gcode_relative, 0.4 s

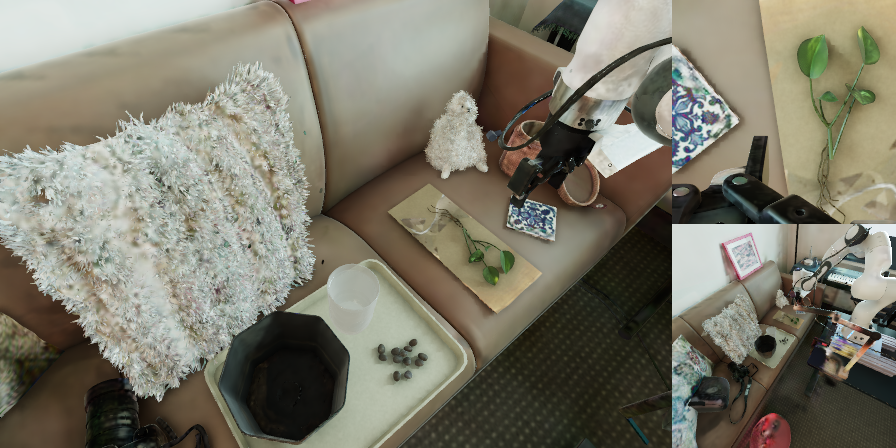R 525 -224 211, -4 -2 -100, 14 99 -2, 88. Camera 381 338 697, 49 -39 -78, -60 -80 2

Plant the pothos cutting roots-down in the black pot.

G91 G1 X-0.5 Y-0.1 Z0.0 A-0.1 B0.0 C0.0 S88.4
